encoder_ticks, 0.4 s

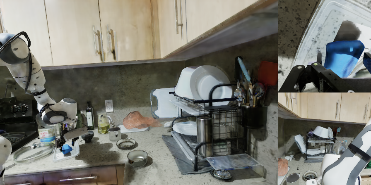R joints 26 6 16 -146 48 157 -100, 350 344 40, -4 37 -93, -99 -12 -1, 74. Camera 80 -650 467, 69 72 -11, 71 -70 -7
2346,2115,2229,382,2597,3839,910,74

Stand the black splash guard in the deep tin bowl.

2331,2073,2212,495,2279,3705,1351,74
